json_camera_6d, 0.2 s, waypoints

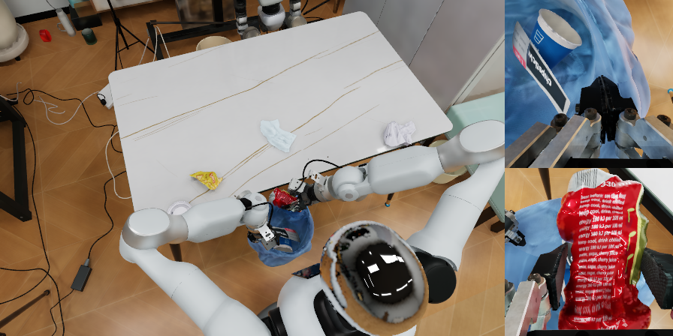R 122 119 1276, -53 25 81, 35 -81 48, 59. L 40 277 1337, 14 50 86, -82 55 -19, 4. Camera 1936, 0 -48 -88
{"right": {"position": [0.122, 0.119, 1.276], "rotation": [-0.774, -0.535, -0.338, 0.349, -0.807, 0.476], "gripper": 0.059}, "left": {"position": [0.040, 0.277, 1.337], "rotation": [0.560, 0.675, -0.480, -0.817, 0.546, -0.185], "gripper": 0.004}}

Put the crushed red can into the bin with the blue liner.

{"right": {"position": [0.132, 0.141, 1.293], "rotation": [-0.797, -0.529, -0.292, 0.357, -0.802, 0.479], "gripper": 0.018}, "left": {"position": [0.041, 0.277, 1.337], "rotation": [0.572, 0.670, -0.473, -0.809, 0.556, -0.190], "gripper": 0.000}}
